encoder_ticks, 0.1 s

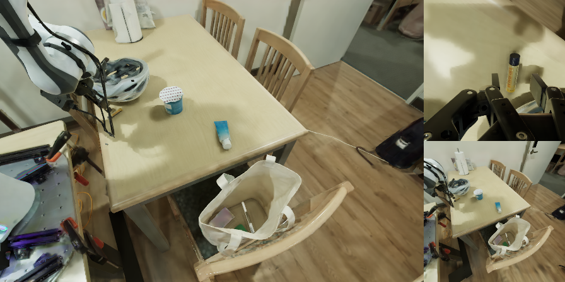R joints 12 26 24 -144 -108 167 113, 292 304 67, 23 11 -97, -45 89 -1, 41. Camera 355 -420 605, 31 55 -78, 87 -49 1
2187,2347,2315,408,822,3953,3338,41

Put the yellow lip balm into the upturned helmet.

2192,2460,2311,482,761,3915,3383,41
